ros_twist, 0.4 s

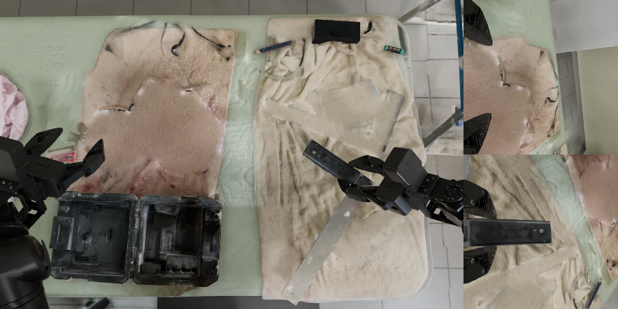R 390 -251 95, 33 46 -83, 81 -58 0, 40. L 477 340 143, 77 -23 -60, -27 -96 2, 92. Camera 302 -2 853, 17 2 -98, 0 -100 -2

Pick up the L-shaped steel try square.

right_twist: {linear: {x: -0.125, y: -0.058, z: -0.040}, angular: {x: 0.00, y: 0.01, z: 0.65}}
right_gripper: {position: 0.000}
left_twist: {linear: {x: 0.000, y: 0.000, z: 0.000}, angular: {x: 0.00, y: 0.00, z: 0.00}}
left_gripper: {position: 0.092}
